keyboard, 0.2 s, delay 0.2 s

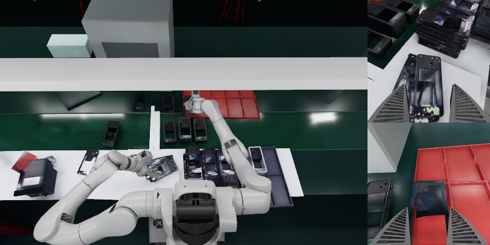R 64 1213 914, -8 79 61, 100 9 2, 76. L -136 1192 449, 50 84 21, 47 -6 -88, 90. Camera 1279, 1 85 53, 100 -1 0

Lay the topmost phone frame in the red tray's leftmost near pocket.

R> a2 f5 l1 x11 L> d1 f3 s1 i1 j1
